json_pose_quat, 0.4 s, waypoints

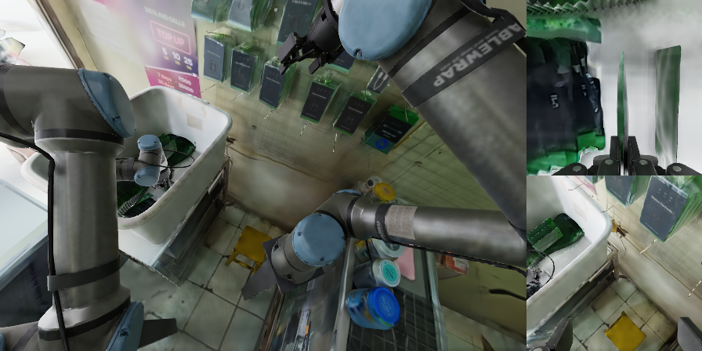R 370 -353 435, 48 3 -88, 2 -100 -2, 88. L 554 65 -240, -1 0 -100, 67 -74 0, 9. Camera -59 -40 663, 49 -36 -80, -37 -91 19
{"right": {"position": [0.370, -0.353, 0.435], "rotation": [0.011, -0.969, -0.010, -0.247], "gripper": 0.088}, "left": {"position": [0.554, 0.065, -0.240], "rotation": [0.001, -0.933, -0.360, 0.004], "gripper": 0.009}}

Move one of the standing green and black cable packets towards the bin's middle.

{"left": {"position": [0.575, 0.046, -0.167], "rotation": [0.001, -0.932, -0.363, 0.004], "gripper": 0.000}}
